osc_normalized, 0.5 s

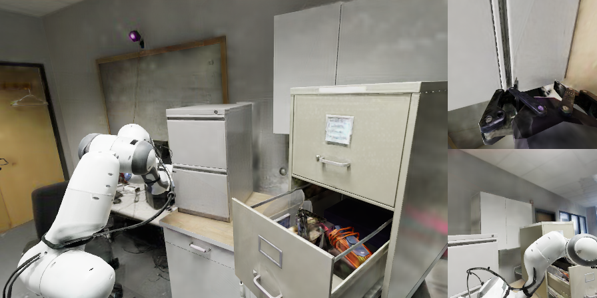R 711 395 274, 89 12 -43, -43 -5 -90, 88. Camera -150 -576 768, 80 55 -25, 56 -83 -4

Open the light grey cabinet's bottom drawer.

[0.001, -0.003, 0.001, 0.007, -0.003, 0.001, -1.00]
